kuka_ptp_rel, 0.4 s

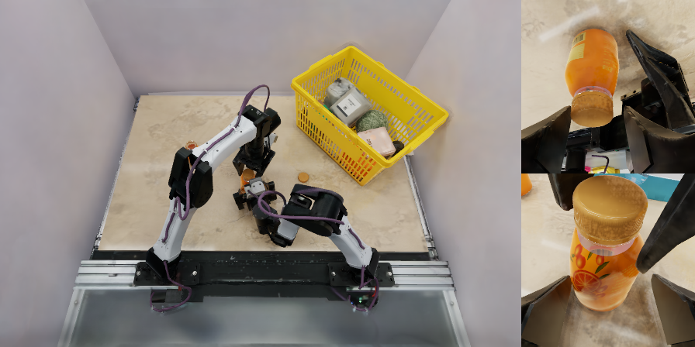R joints 64 129 42 77 46 2, 301 43 32, 94 31 -13, 32 -94 8, 85. L joints -39 131 122 -83 0 -12, 309 51 112, -3 3 -100, -45 -90 -1, 57. Camera -160 13 972, 48 0 -88, 0 -100 0

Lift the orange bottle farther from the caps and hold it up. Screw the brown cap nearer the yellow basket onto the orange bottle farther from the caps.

R: PTP_REL {A1 0.79, A2 -0.36, A3 -1.03, A4 0.51, A5 0.79, A6 0.13}
R: GRIP(85.8)
L: PTP_REL {A1 -0.12, A2 0.39, A3 1.35, A4 -1.40, A5 -0.04, A6 -1.23}
L: GRIP(58.4)
